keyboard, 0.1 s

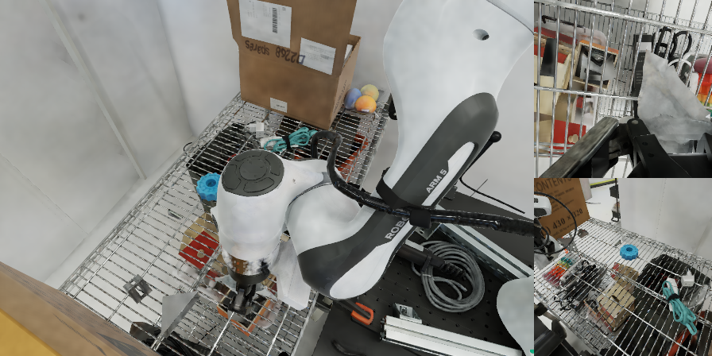R -34 600 176, -4 99 -9, -28 -10 -95, 36. Camera 693, 0 79 61, 100 0 0

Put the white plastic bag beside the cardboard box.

> a6 f10 s13 x36
